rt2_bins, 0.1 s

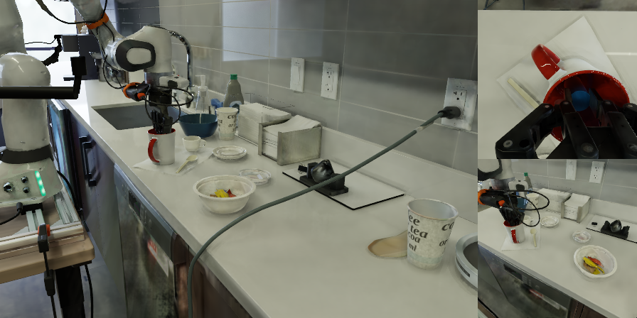R 377 -20 77, -1 -1 -100, -1 100 -1, 29. Camera -41 -1238 451, 47 82 -33, 87 -50 0

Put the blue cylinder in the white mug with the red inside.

0 128 128 128 128 128 128 254
